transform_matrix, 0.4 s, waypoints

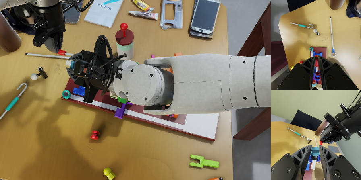R 423 233 198, 36 82 -45, 88 -14 45, 20. L 482 297 167, -23 4 -97, 96 -16 -24, 12. Camera 92 42 834, 40 4 -91, 11 -99 0
right matrix: -0.306 0.880 0.362 0.423 0.560 -0.141 0.817 0.233 0.770 0.453 -0.449 0.198; gripper: 0.020
left matrix: 0.162 0.959 -0.232 0.482 0.987 -0.157 0.040 0.297 0.002 -0.236 -0.972 0.167; gripper: 0.012

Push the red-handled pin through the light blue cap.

right matrix: -0.147 0.950 0.274 0.433 0.532 -0.158 0.832 0.230 0.834 0.268 -0.483 0.195; gripper: 0.000
left matrix: 0.169 0.954 -0.249 0.483 0.986 -0.163 0.047 0.289 0.004 -0.253 -0.967 0.160; gripper: 0.000
